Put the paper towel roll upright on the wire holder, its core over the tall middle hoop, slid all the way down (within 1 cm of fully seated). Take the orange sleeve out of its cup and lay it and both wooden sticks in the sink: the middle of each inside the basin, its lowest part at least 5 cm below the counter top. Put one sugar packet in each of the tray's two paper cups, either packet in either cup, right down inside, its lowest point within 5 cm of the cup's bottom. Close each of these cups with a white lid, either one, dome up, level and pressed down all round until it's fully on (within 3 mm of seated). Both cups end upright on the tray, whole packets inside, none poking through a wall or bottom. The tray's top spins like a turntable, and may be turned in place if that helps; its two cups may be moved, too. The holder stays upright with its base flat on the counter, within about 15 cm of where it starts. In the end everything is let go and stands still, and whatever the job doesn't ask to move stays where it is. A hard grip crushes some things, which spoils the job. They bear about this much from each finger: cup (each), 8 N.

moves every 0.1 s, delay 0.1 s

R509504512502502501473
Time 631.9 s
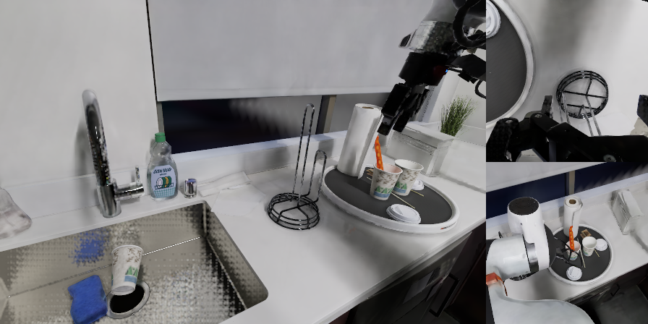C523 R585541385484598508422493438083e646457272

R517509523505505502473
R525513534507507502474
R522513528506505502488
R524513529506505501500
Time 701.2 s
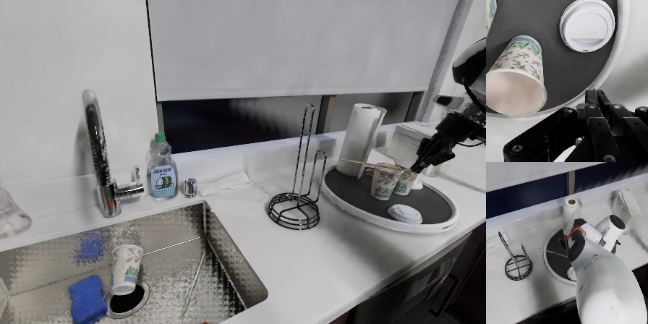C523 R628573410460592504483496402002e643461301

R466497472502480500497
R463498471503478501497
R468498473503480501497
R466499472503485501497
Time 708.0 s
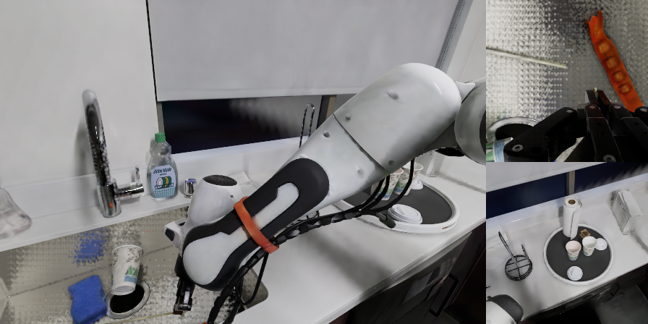C523 R469643346474596488515492401002e575514317

R490512502502499503497
R491509502502499503497
R492508502502499503497
R492507502501499503497
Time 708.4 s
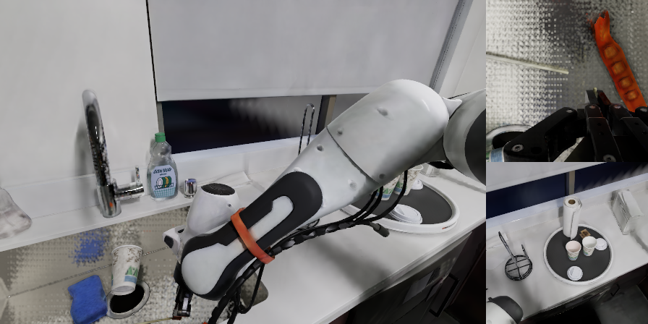C523 R468647346474596488515492401002e574519317

R492508501501499503497
R492506501501499503497
R493503501502499503497
R493500501502499503497
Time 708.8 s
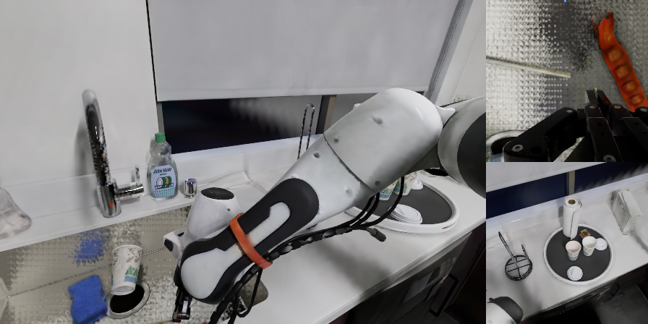C523 R467650347474596488515492401002e573521317

R493498501502499503497
R494498501502499503497
R494498501501499503497
R496499500
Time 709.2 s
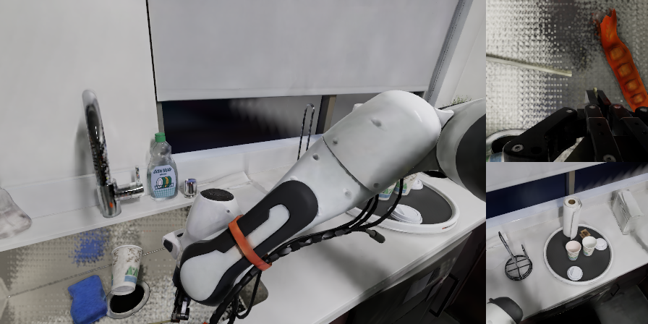C523 R466650347472595489515493401002e573521317

R498500500
hold
hold
R499500498
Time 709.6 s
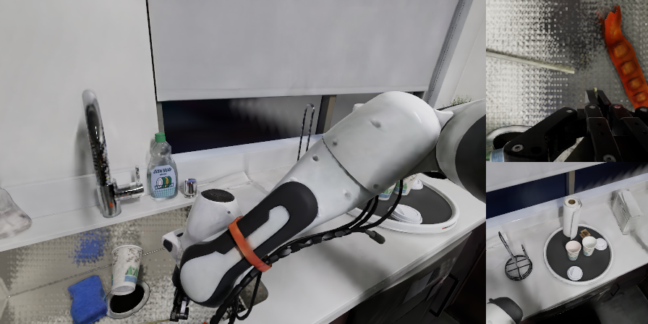C523 R466650347472595490516494401002e573522317

R499499498
R499499498
hold
hold
